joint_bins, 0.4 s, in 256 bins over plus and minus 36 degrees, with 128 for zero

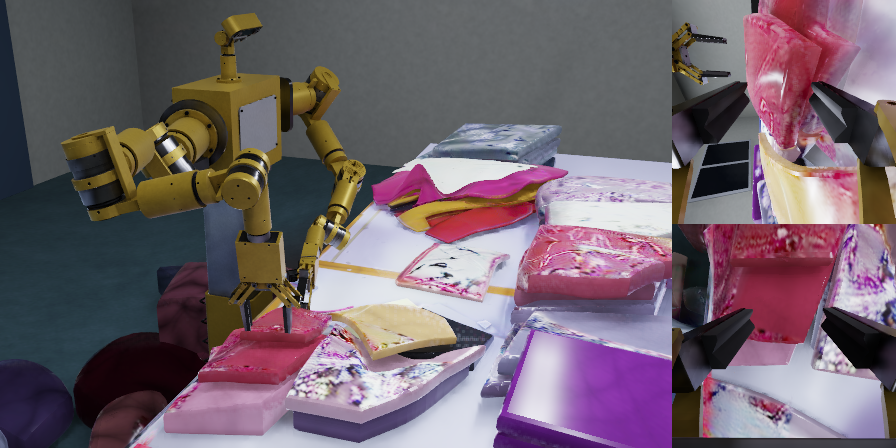R joints 31 5 -16 -81 103 105 -90, 335 -589 190, -6 23 -97, 97 24 0, 69. L joints 39 107 18 -43 75 18 -58, 291 -327 98, 24 -94 -22, -11 20 -97, 61. Camera 903 -1735 877, -32 88 -34, 94 35 0

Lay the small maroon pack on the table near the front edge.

128 128 128 128 128 128 128 197 127 132 134 136 141 134 108 130
